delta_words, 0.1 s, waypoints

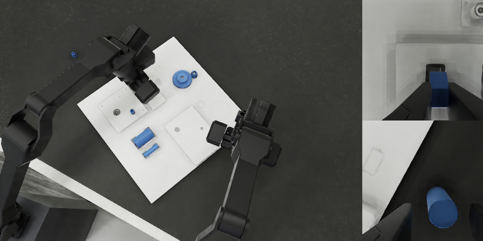R 162 842 189, 9 97 23, 93 0 -38, 32. L -131 853 389, 19 97 16, 63 0 -77, 7. Camera 897, -1 96 29, 100 1 0

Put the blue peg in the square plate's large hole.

R right 1 down 9 away 1 tipaway 0 open 1 L right 1 down 6 tipaway 0 close 7
